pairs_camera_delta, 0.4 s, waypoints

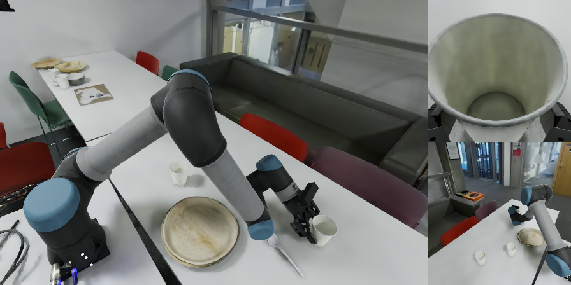R 343 301 776, 58 81 2, -62 45 -64, 64. Camera 735, 3 -80 -60

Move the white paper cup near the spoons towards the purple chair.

position x=+2 y=-23 z=-18 rotation rx=+0.1 ry=+0.0 rz=-0.3 grip=-1
